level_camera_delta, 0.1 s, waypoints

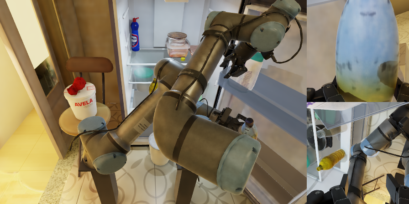R 318 364 714, -26 89 38, 12 42 -90, 57. L 496 662 619, 81 11 -58, -55 48 -68, 68. Camera 878, 1 60 80, 100 -2 0

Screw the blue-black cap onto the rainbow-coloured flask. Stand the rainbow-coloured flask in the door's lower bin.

R504499495503499499499 L522513492489501513460
